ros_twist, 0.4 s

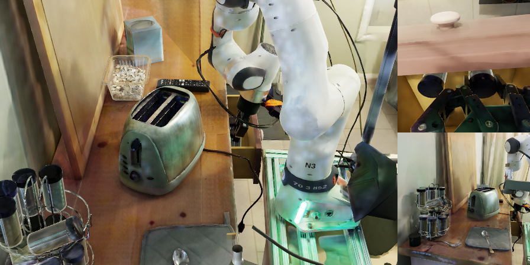R 179 -383 -142, 26 -3 -97, 1 100 -3, 45. Camera 213 959 874, 6 -80 -60, -100 -7 0

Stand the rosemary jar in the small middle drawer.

twist: {linear: {x: 0.002, y: -0.001, z: 0.002}, angular: {x: -0.01, y: 0.00, z: 0.00}}
gripper: {position: 0.005}
